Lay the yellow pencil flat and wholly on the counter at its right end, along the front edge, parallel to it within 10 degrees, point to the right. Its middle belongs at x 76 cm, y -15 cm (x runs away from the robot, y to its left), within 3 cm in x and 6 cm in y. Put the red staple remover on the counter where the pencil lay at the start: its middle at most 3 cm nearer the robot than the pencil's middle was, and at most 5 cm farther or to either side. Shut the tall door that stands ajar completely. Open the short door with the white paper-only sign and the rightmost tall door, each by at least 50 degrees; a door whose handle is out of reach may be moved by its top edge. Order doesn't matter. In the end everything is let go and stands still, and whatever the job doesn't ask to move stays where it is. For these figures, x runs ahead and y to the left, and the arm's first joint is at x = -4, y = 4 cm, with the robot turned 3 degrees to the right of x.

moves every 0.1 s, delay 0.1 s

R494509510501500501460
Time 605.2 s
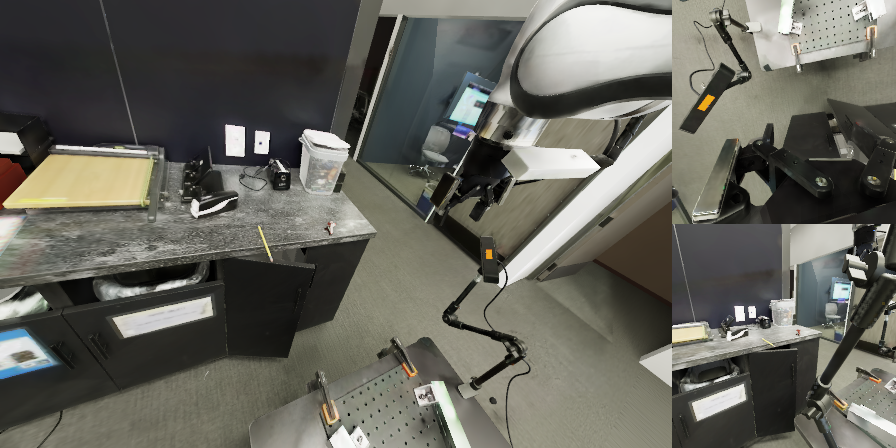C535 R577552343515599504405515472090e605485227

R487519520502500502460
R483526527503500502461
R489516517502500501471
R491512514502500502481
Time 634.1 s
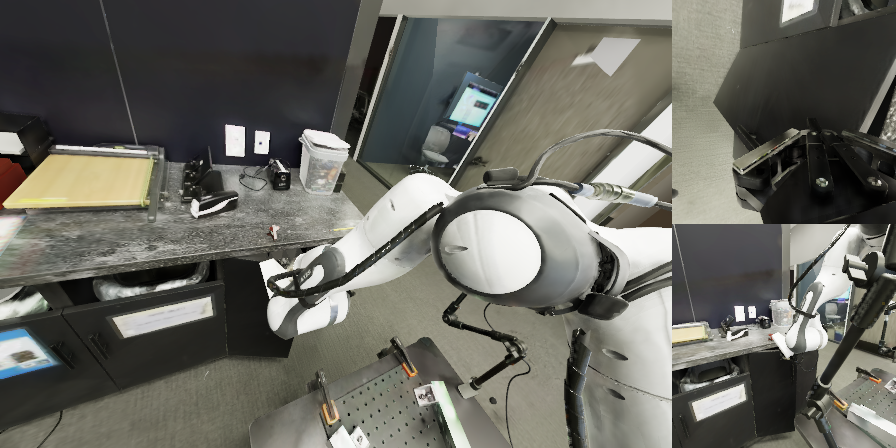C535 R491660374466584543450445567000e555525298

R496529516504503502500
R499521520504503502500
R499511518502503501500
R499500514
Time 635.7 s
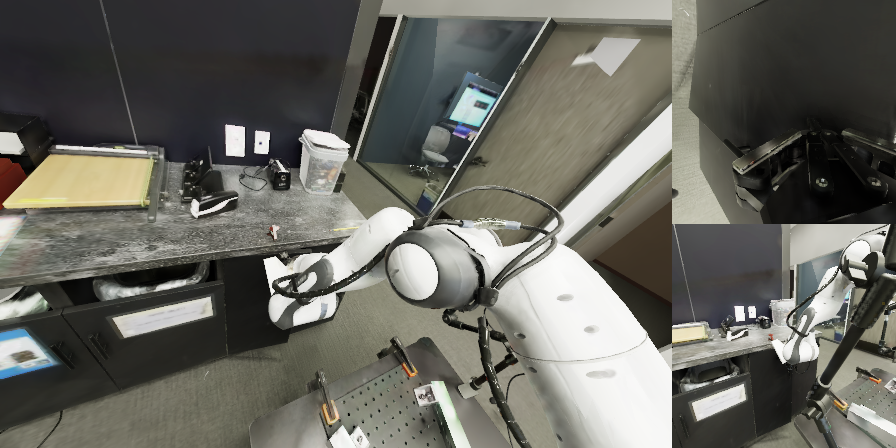C535 R487670396460573555457432559000e556547309

R499502512
R500503511502500501500
R499502508
R499502506
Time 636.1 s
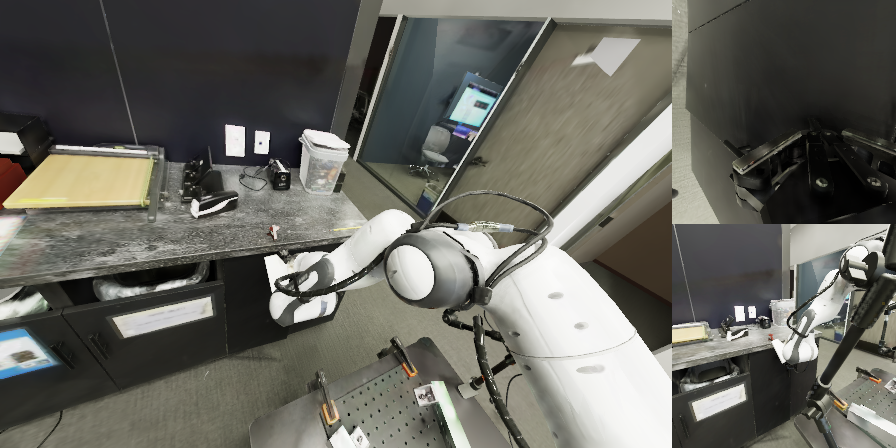C535 R486670400458571556457430557000e557550310

R500502507501500500500
R499502508
R499503508501500501500
R500503506
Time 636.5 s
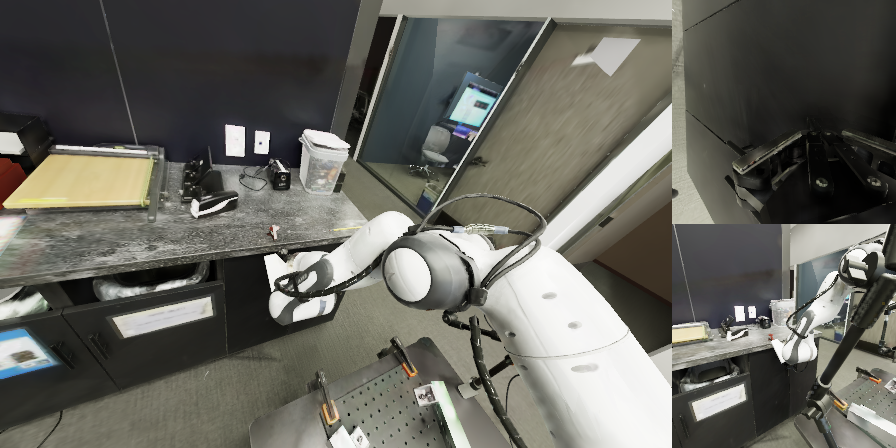C535 R485670402458570557458429557000e557551311

R501502504
R501502501
hold
R502501502
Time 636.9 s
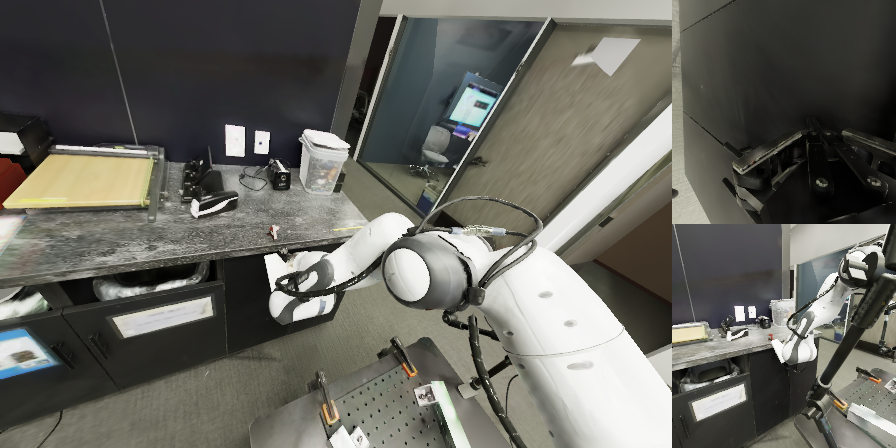C535 R485670402457570557459428556000e558553311

R502502502
R502502502
hold
hold
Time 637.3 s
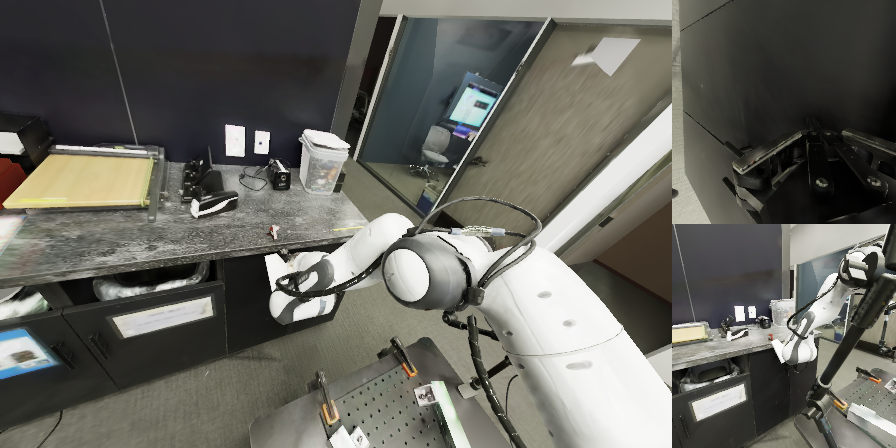C535 R485670403457570557458428556000e558553311

hold
hold
R497503486498498499540
R493506471496497498540
R492506463495496499540
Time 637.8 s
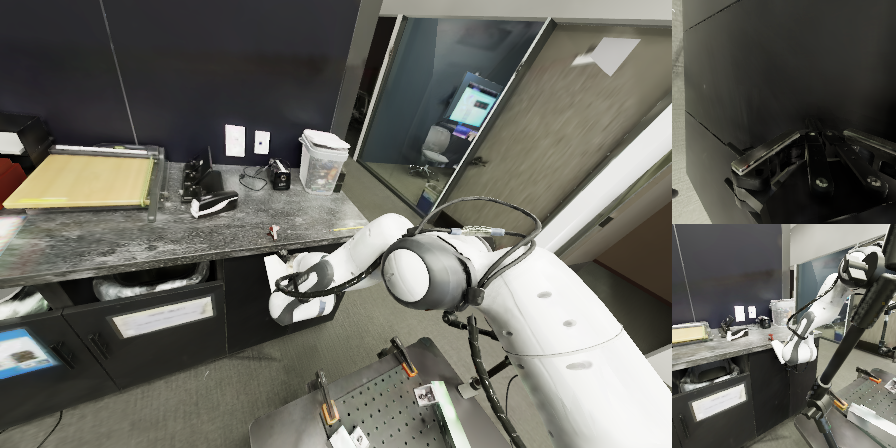C535 R485672400457571555457430557008e557552311

R486506470496497499540
R481508477496497499540
R477509480496498499535
R474509483497498499527
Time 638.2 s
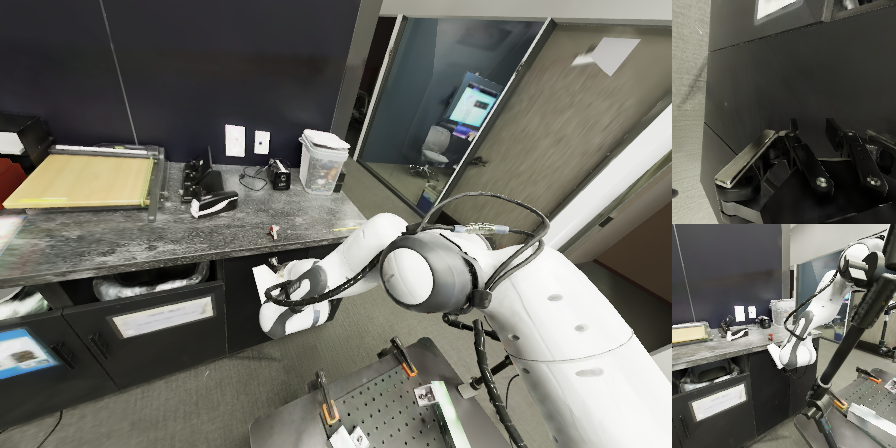C535 R478675387456575549453434559044e554550308

R473511486497498499517
R471511486497498499508
R470510486497498499500
R471510485497498499500
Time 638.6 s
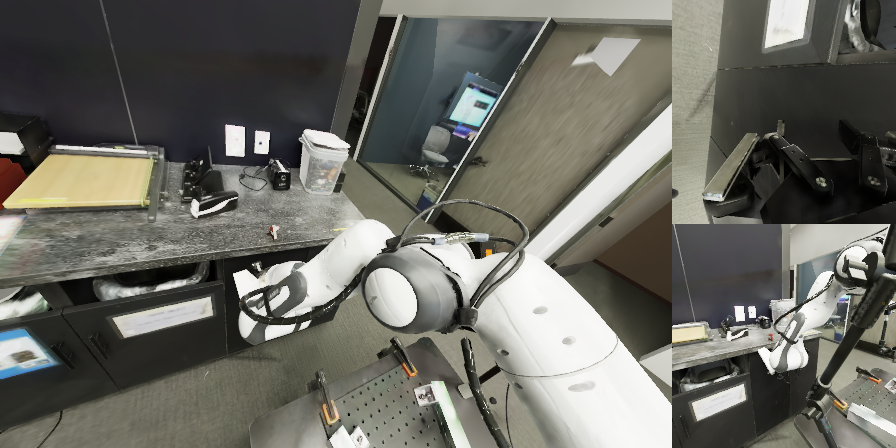C535 R465679380455578544450438560066e547554304

R472511486497498499500
R472511486497498499500
R471511487497498499500
R471510487497498499500
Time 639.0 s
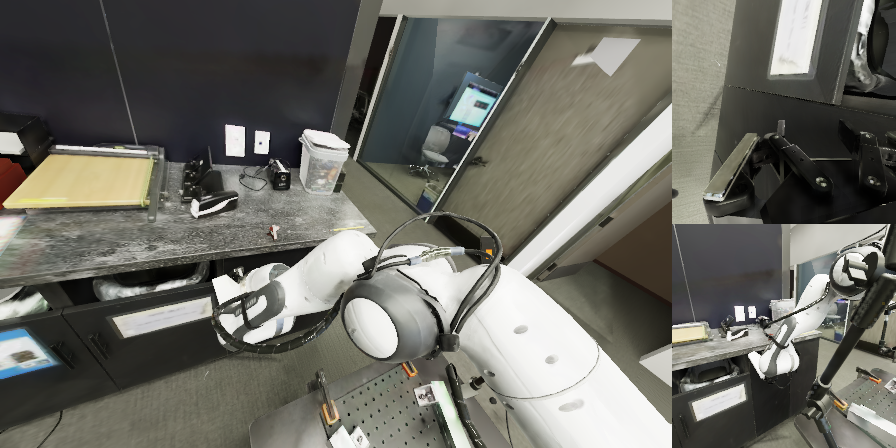C535 R453683374454580538447441561066e541559298

R469510493
R467509499498499499500
R473507502
R478505510
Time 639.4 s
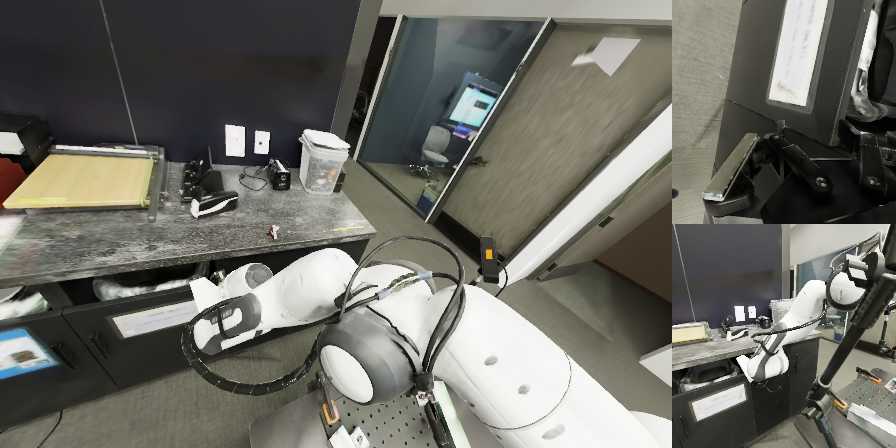C535 R440687370454582535445443561066e535568293

R481503516
R480503516
R483502511
R490506509
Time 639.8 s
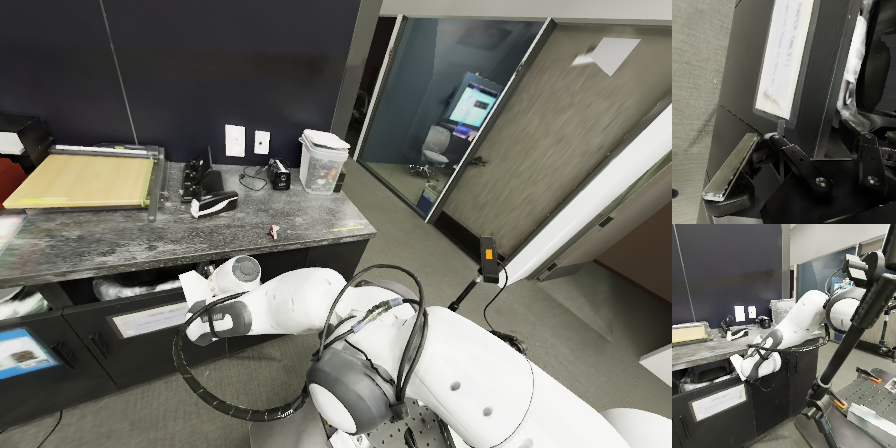C535 R431687375454582534445444561066e535580290

R495509508
R497510507
R497507506
R498504505
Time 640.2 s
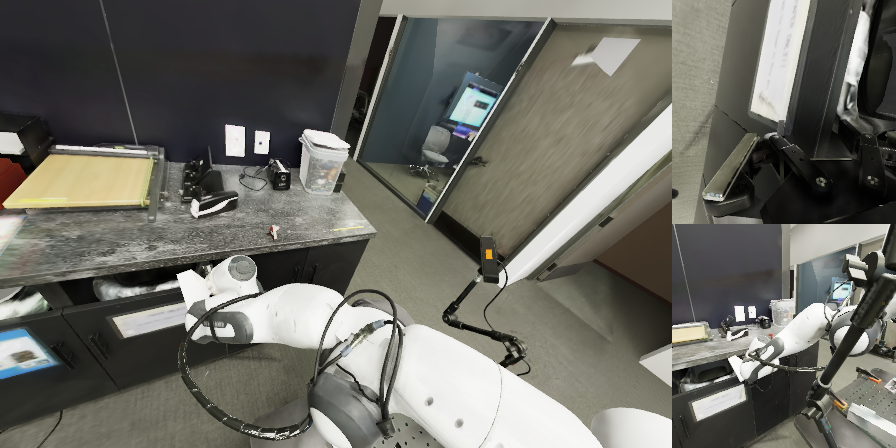C535 R429691378454582534445444561066e537592288

R500505502
R501507500
R501505500
R501503501
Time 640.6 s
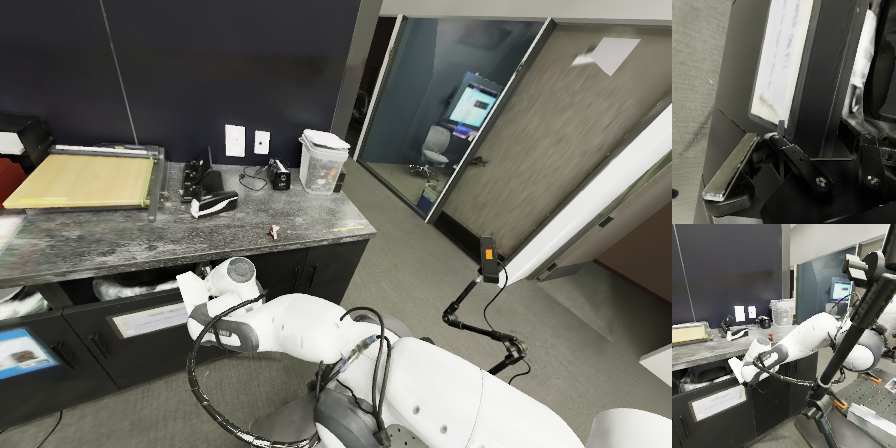C535 R428693377454582534445444561066e541600287

R501503501
R501503501
R501502501
hold
